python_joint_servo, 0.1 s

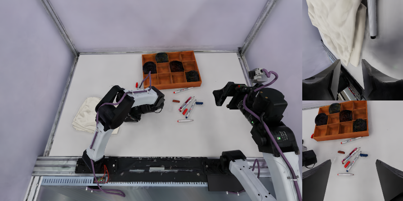R joints 7 36 54 -36 -4 13, 238 -257 300, 93 18 -32, 11 -97 -23, 83. L joints -45 128 84 -85 -41 -52, 238 191 46, 13 79 -60, -8 -60 -80, 37. Camera -112 15 858, 49 3 -87, 1 -100 -3
right.servo_j([0.115, 0.629, 0.937, -0.637, -0.062, 0.233])
right.gripper.move(0.083)
left.servo_j([-0.791, 2.228, 1.470, -1.479, -0.717, -0.906])
left.gripper.move(0.037)

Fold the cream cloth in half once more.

left.servo_j([-0.789, 2.227, 1.484, -1.534, -0.726, -0.911])
left.gripper.move(0.036)
